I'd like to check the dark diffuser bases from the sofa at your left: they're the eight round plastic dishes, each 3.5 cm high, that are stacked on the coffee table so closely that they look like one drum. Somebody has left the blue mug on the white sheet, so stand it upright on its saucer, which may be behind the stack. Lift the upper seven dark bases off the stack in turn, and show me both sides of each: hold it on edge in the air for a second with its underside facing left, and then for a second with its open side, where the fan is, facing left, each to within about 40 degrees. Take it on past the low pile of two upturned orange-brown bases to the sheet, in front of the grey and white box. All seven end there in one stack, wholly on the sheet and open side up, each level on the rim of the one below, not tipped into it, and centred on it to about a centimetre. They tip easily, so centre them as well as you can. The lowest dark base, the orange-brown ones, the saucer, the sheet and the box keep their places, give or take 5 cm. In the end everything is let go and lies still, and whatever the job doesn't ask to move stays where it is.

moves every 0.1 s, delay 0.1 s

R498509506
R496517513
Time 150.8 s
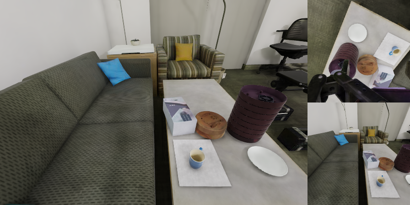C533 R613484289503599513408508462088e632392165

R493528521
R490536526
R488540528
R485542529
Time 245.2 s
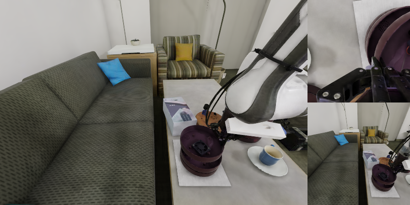C533 R563608331495600500402495519004e587447275

R507518496
R507516497501498501497
R508513497
R508511498
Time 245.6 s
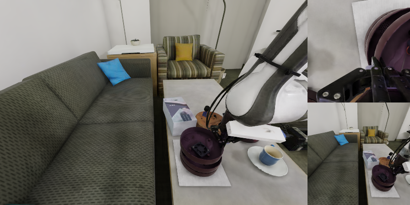C533 R563610330493600499402493519004e588449276

R508509498
R508509497
R509508496
R508508497
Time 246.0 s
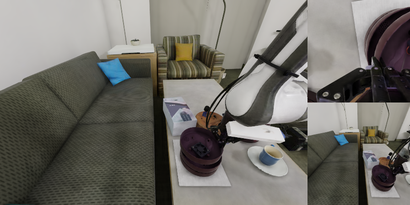C533 R563611330493600499402493518004e589450277

R507505497
R504502498
R502499499
R500497499
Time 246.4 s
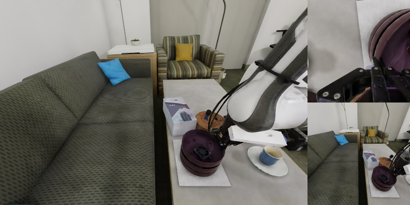C533 R565613330494600500402494517004e589451277

R500497499
R500497499
R500497499
R500497499
R500497499
R500497499
R500497499
R500497499
R500498498
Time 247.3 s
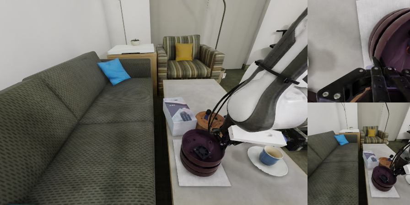C533 R565613330493600501402493517004e589451277

R500499498
hold
hold
hold
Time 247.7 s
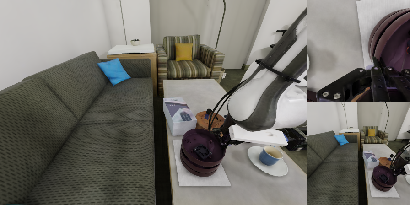C533 R565613330494600501402494517004e589451277

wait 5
R501503501
R501506501
R501507501
R501510501
R501513501
R501513501
R500512502
R500511503
R499510504
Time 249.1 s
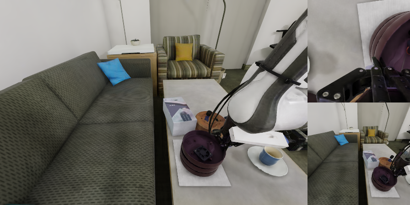C533 R565614328494600500402494517004e589451277

R499509505
R499509505
R499509505
R499507504
R500505503
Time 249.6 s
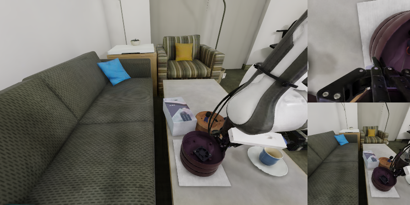C533 R565615329494600500402494517004e589453277

R500502502
hold
hold
hold
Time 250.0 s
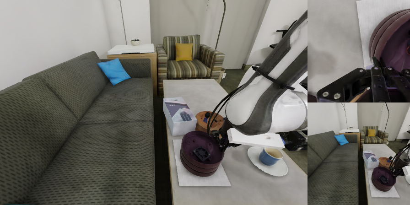C533 R565616330494600500402494517004e589454277

R501501500500500500515
R501501500500500500515
R500500500500500500513
R501500499
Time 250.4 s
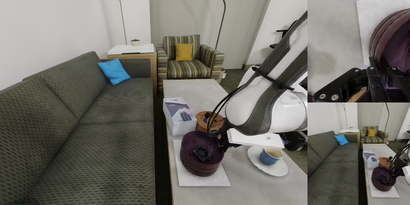C533 R565616330494600500402494517019e589454277

hold
R500498500
R500498500
R500498500
R500498500
R500498500
R500498500
R500486500
R500475499
R501462499
R503451496
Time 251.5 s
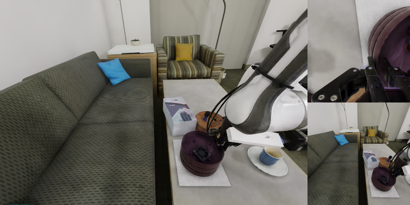C533 R564613332493600502402493517018e589451277

R514452498
R525456501
R534464503497498499500
R540471506496497500500
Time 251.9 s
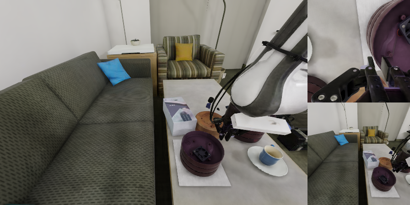C533 R568602336493600504402493517018e592443276

R542476507496497500500
R541479508496497500500
R539481509496496500500
R537482509496496500500
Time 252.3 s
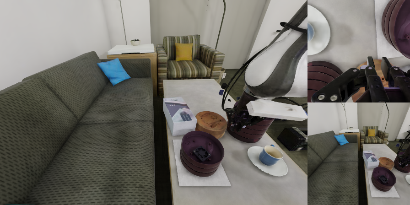C533 R581597342493600504401493516018e599438278

R536483510497495500500
R536484512497495500500
R536485513497495500500
R536487515497496500500
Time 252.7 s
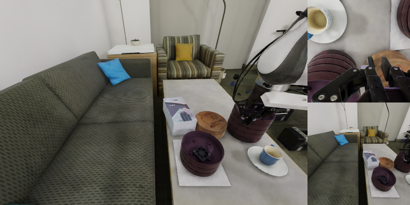C533 R593593347493600503401493513018e607436279

R536488517497496500500
R536489518497496500500
R536491518497496500500
R537492518497496500500
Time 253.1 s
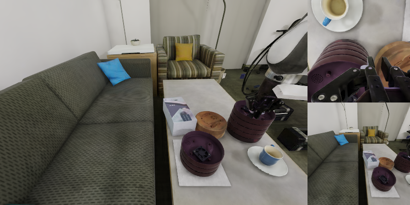C533 R605590353493600503401493510018e614435280

R537494519497495500500
R537496520497495500500
R537499521497495499500
R537502521497496499500
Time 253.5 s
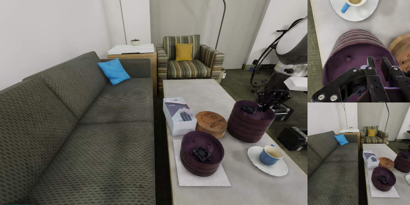C533 R617587359493600502401493507018e620436281

R537506522497496499500
R537508522497496500500
R526508516498496500500
R524509515498496500500
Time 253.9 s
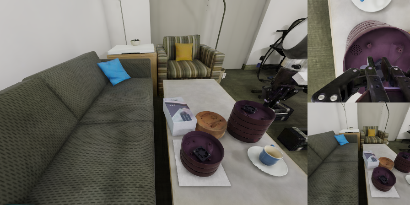C533 R629587366493600502400493505018e625439282

R520510513498496500500
R518509513498496500500
R514508511498497500500
R512509509497498500500
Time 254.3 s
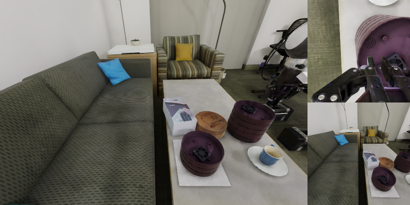C533 R635588369493600502400493503018e629443283

R510510507497498499500
R509510507498497499500
R509510506498497499500
R509510505498498499500
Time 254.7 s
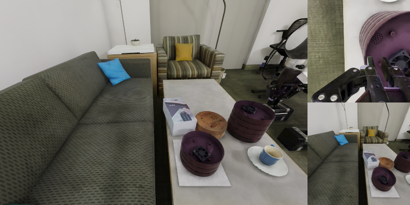C533 R637590371493600502400493502018e630446284

R509510504497498500500
R509509504497498500500
R508508503497498499500
R505506502498498499500
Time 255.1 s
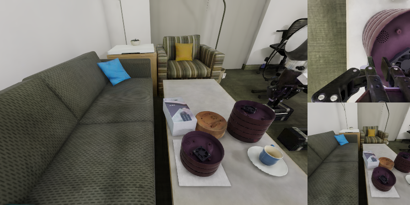C533 R640592373493600502400493502018e631448284

R503505501498498499500
R501504500498498499500
R501504499
R501504499
